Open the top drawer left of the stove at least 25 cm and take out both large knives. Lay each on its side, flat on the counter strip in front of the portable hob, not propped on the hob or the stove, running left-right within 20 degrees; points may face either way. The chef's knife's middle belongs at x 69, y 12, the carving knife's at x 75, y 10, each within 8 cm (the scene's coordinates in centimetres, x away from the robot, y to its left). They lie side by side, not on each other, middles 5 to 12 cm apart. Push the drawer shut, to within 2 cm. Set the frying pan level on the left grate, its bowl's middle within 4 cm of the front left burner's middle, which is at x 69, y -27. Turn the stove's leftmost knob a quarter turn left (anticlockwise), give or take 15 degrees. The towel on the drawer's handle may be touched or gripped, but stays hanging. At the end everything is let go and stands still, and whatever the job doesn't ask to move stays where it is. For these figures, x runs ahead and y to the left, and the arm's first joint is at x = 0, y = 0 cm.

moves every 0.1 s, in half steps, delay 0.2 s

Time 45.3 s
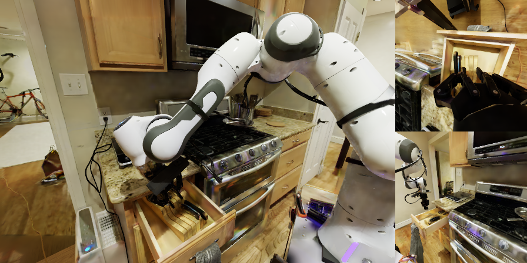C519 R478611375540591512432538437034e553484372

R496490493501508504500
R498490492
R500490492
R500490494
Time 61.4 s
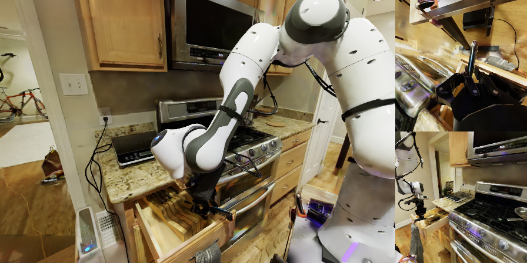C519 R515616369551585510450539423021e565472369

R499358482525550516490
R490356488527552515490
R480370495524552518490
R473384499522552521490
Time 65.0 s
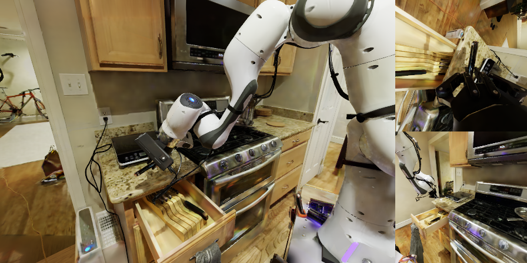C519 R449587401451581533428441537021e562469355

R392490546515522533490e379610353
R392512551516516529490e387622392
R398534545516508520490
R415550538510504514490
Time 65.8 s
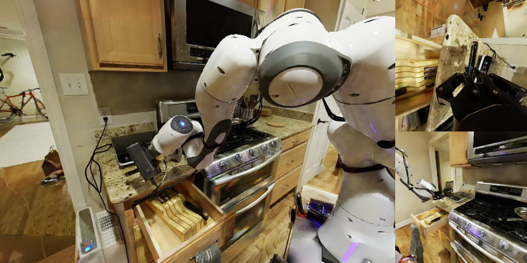C519 R436597412444571544443429542021e538490333

R453520511500500508490e483530521
R459516501
R465516493
R467512494
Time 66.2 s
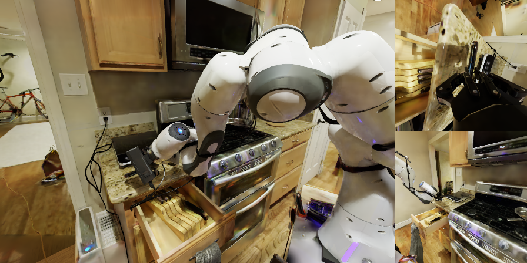C519 R433601416443569545445428542021e535496335

R467510494
R467514494
R469514492
R469510492
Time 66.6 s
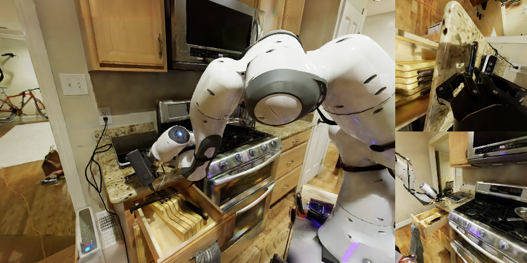C519 R433604416443569545445428542021e534498336

R469504492
R469500492
R470498490
R470496490
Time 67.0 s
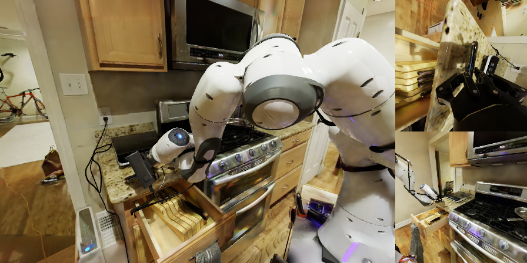C519 R433606416443569545445428542021e533499336

R475498490e500500508
R484500496
R494504500
R502504501
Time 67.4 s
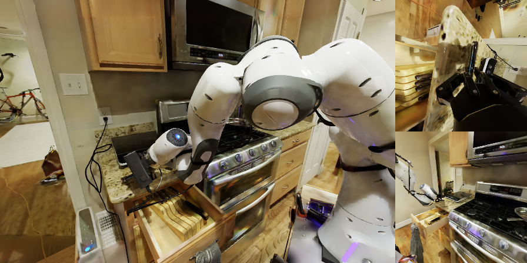C519 R429605415441567544447426541021e533500336

R505500505
R505498503
R504498499
R503498497
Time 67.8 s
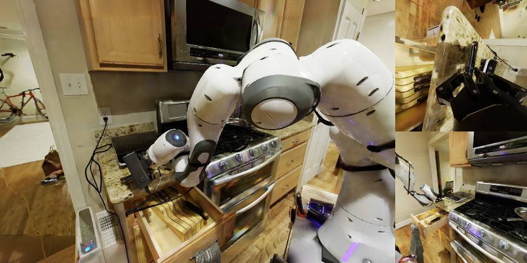C519 R429606415441568544446426541021e533500337

R503498497
R503498495
R503496497
R503496497
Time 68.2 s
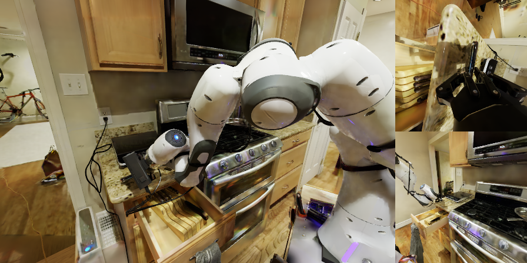C519 R429606415442568545446427541021e533500337

R503496497
R503496497
R503498497
R503500497
R503502497
R504502499
R504502499
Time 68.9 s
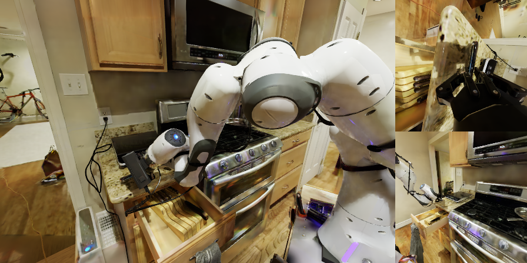C519 R429605415442568545446427541021e533500337

R504500499
hold
hold
hold
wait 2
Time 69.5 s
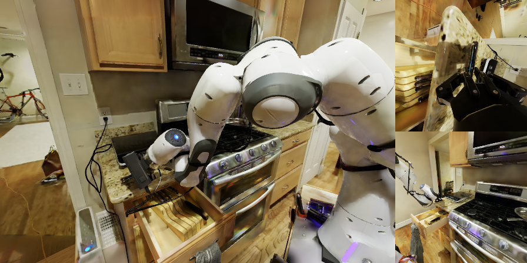C519 R429605415442568545446427542021e533500337

hold
R501498502500500500514
R501496502500500500514
R519474486500500500514
R538452473499500498506
R560446463499490490500
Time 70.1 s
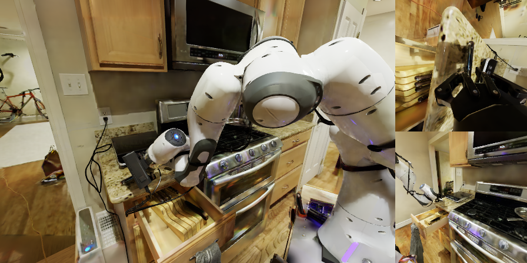C519 R429605415442568544446427541032e534498337

R575448456500482484500
R579468464499470473500
R579484476499464467500
R570494485497460466500
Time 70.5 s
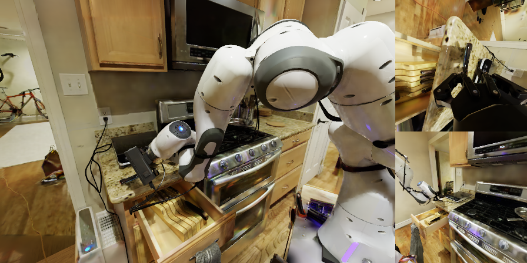C519 R434598410442570542441429538034e539490336

R564494493499458465500
R560492498499458467500
R558494501499458467500
R560502500499460467500
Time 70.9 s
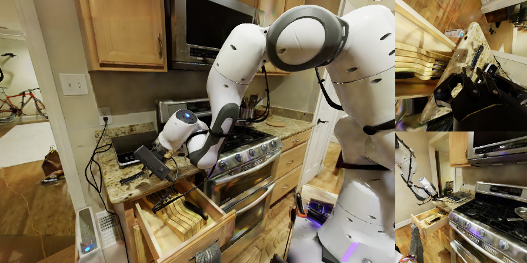C519 R444597406449581529421443523034e551477352

R562512499499458465500
R564518499499460465505
R562522499497462466505e550494555
R560524498495466466500
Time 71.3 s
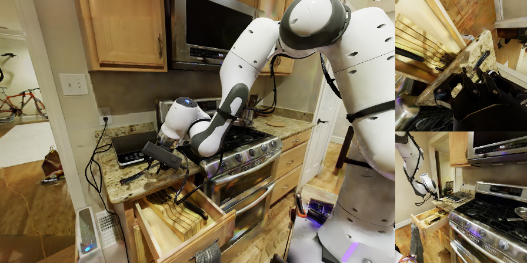C519 R452595404459589520409458501036e564472367

R558522499495466466500
R556518501495468466500
R555514505495468468500
R553512510495470468500
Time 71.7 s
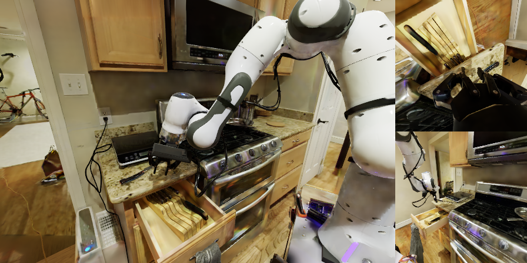C519 R460597401473595512405475480039e570470372

R549508513495470468500
R545506514496470470500
R542506516496470470500
R540506516496470470500
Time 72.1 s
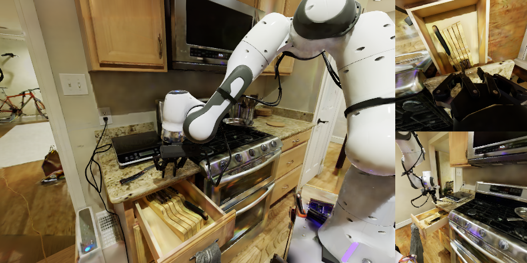C519 R469598398489599508409493459039e573469372

R538506518496472470500
R536506517496472470506
R534508518496472470506
R532534518496472472500
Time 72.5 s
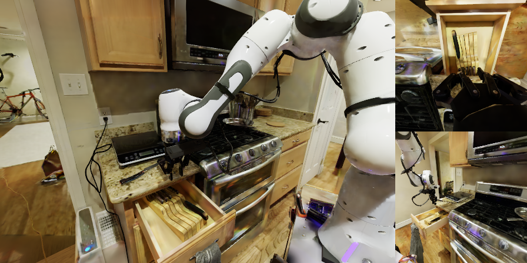C519 R477598397504600507418507443040e573469372

R526556518497474474500
R510560522499484482500
R497572526499494490500
R486572533
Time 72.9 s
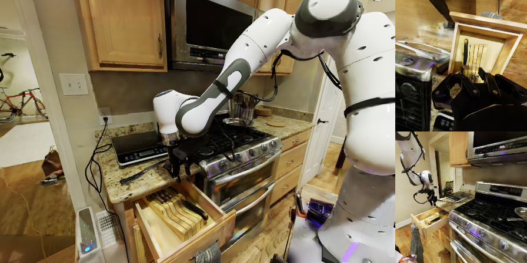C519 R485600395519598508433519428046e572470373

R483570538
R482566538501506502500
R479560537503508503500
R476554534503508503500
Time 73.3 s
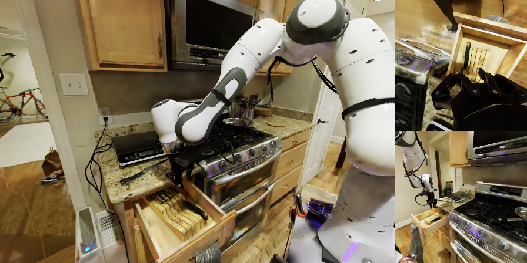C519 R487607394523597508438521425046e569473376

R474550532504508505500
R474548532504510505500
R474548534504510507500
R476548534504512507500
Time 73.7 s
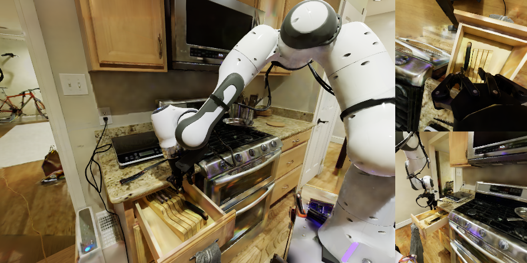C519 R487611394525597508439522424046e567475377

R476544534504512507500
R476538532504512507500
R474534532504512507500
R474532532504512507500
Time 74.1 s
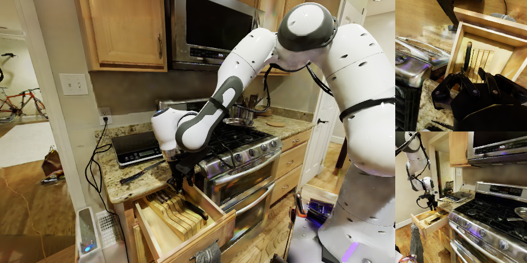C519 R487613394525597508440522423046e566477378

R474530532504512507500
R476530532504512507500
R480530526504512507500
R486524516501510504500
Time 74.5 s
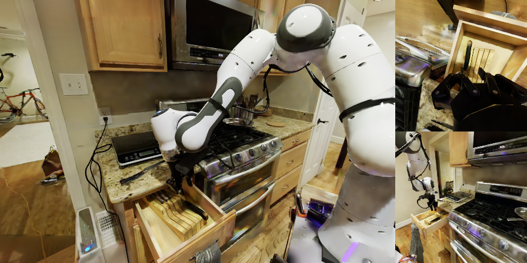C519 R486614396524597509439522424046e565478379

R491514507501506502500
R496502501
R498494499
R501492498
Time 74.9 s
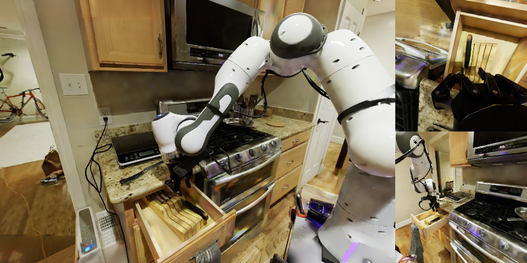C519 R484618399522597508435521427046e564481381

R504492499
R506492500
R509492502
R509492502
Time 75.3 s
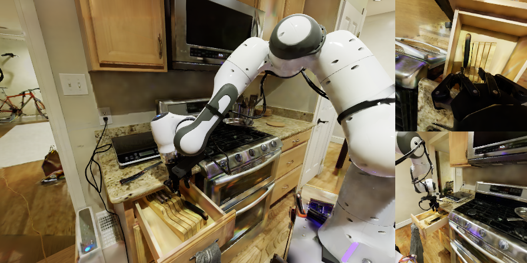C519 R483618398522597508435521427046e564481381

R509494502
R508494500
R510496499
R510498499
R508500498
R506500500
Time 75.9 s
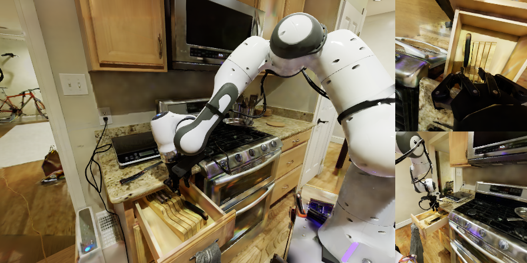C519 R483617398522597508435521427046e564481381

hold
hold
hold
hold
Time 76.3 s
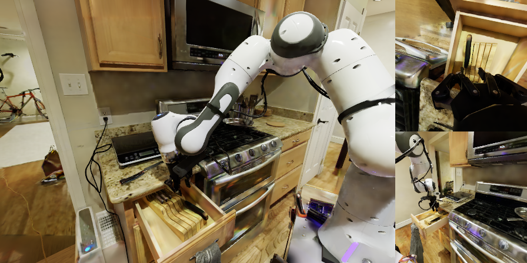C519 R484617398522597509435521427046e564480381

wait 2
R506528498498504501500
R515558500498506501500
R513560501498506501500
R508578500499508502500
R501582498499508504500
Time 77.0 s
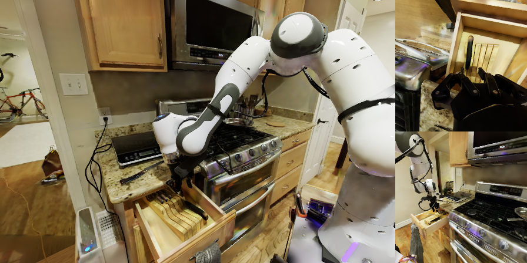C519 R487620399524597508435522428046e564481381

R497580497500508506500
R495576495499506504500
R493566496501504504500
R491558496
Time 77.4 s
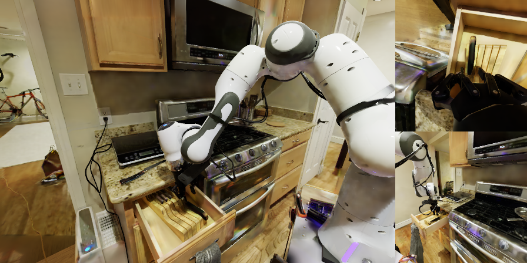C519 R490628400524597507433521429046e563484384

R487546497
R485540498
R484536500
R484538500
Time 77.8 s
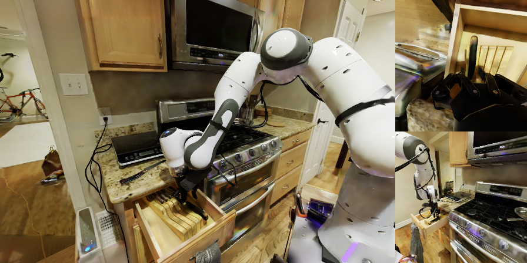C519 R492634399524597506433522429046e561487385

R484540500
R484542500
R484538500
R481532499
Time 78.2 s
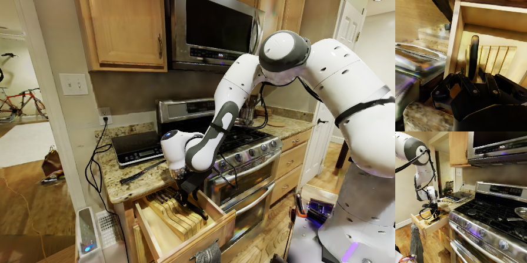C519 R492636399524597507433522429046e561489386

R479526500
R477524500
R477522500
R481520499501502504460
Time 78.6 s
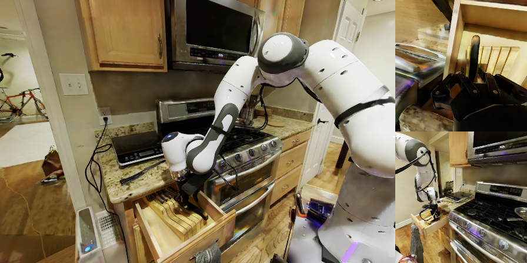C519 R492638399524597507432521429046e560490386

R487516499499502502460
R494510500499502502460
R499502502500502500468
R500498500500500500477
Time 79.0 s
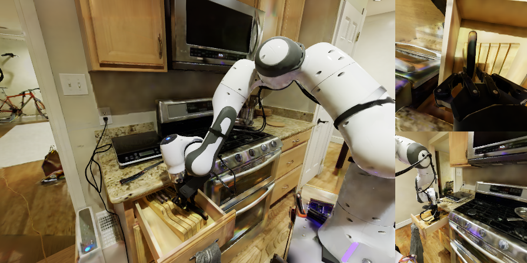C519 R490640399522597507431521430028e559492387

R500500500500500500477
R500500500500500500477
hold
hold
R500500500
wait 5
R502470499495500495490
R501442498489500491490
R503414497484500486490
R505390496481500483490
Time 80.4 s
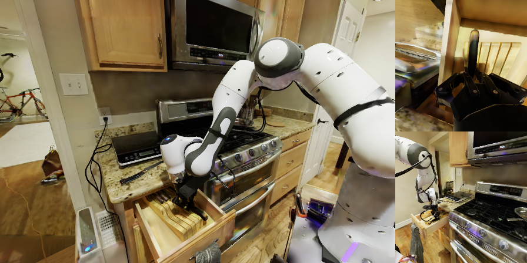C519 R490640400523597506431521430023e559492387

R520378484481500483490
R537376469481498483490
R562400448486498485490
R578422431489496489490
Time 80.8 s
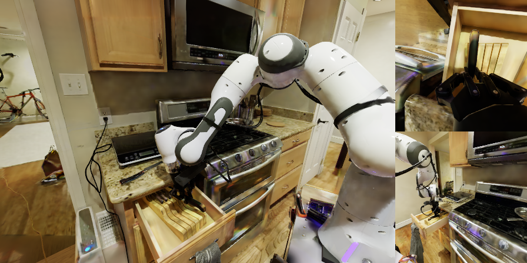C519 R488630400528596500431520430023e561489387

R586444429492496492490
R597452423494496493490
R597454423496498495490
R589454430
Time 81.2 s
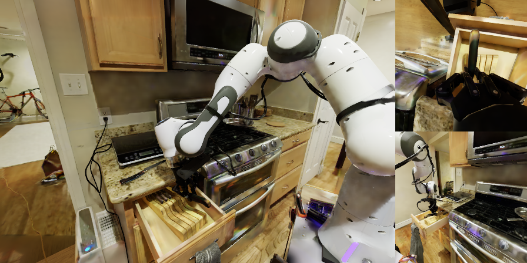C519 R494622393532595496433520429023e565483384

R590454428
R592452427
R587456432
R592456433
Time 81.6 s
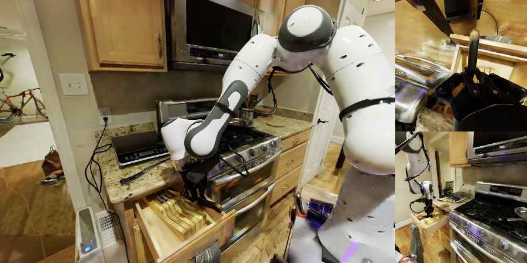C519 R503620383534594495434519427023e569476380

R592456433
R587458439
R588444434506508500490
R591430431509514502490
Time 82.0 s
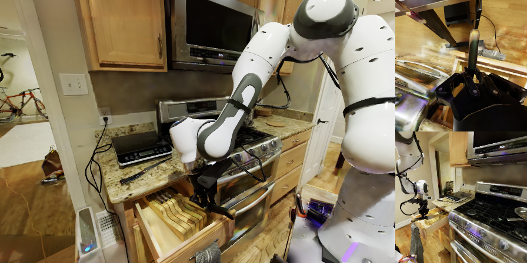C519 R512617373534594493434518427023e574469374

R571404449514528505490
R551384474522536506490
R533374499529542509490
R524370512533544507490
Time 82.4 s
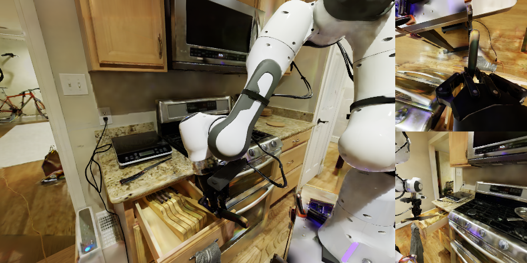C519 R519607359531594488424516437023e582460357

R515380519532544510490
R503390518528544513490
R478418525524542520490
R460440530520542526490
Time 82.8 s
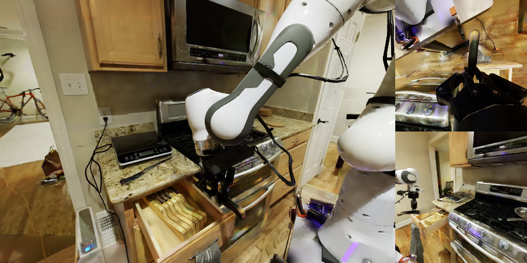C519 R517593360523597492412518456023e589454334

R443466534514540529490
R430484538511538534490
R446494529506530528490
R444500530504530528490
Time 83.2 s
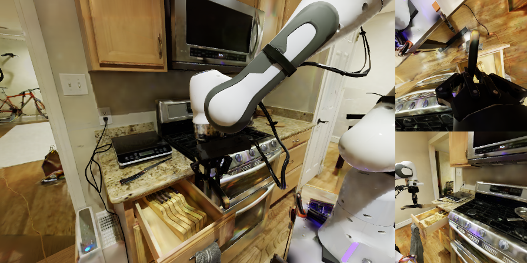C519 R508584366507600500403507478023e594454322

R436504532504530528490
R445504526503526524490
R438506525503526526490
R429506530504528528490
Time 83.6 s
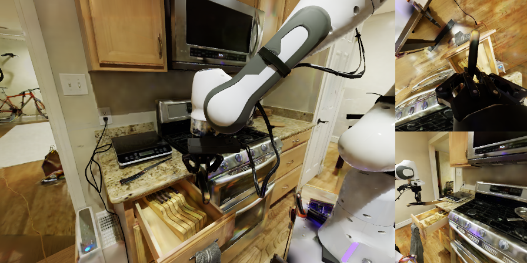C519 R498583371493600503401493492023e592454325

R440504525504522524490
R436504530505524526490
R427502535506526528490
R438500530504522524490
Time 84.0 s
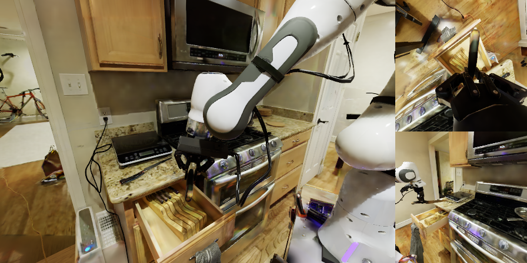C519 R489584375480598508402480504023e589454332

R438500525502520522490
R447500519499518519490
R436496524500520523490
R446498521500518521490
